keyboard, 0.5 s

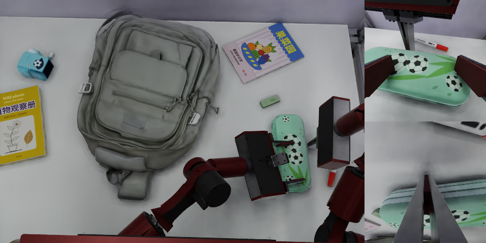R 352 941 280, -10 99 3, -15 1 -99, 0. L 282 912 227, 87 45 18, 20 0 -98, 92. Camera 969, 0 94 35, 100 0 0

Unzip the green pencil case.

R> a2 f3 w19 L> d1 r1 x1
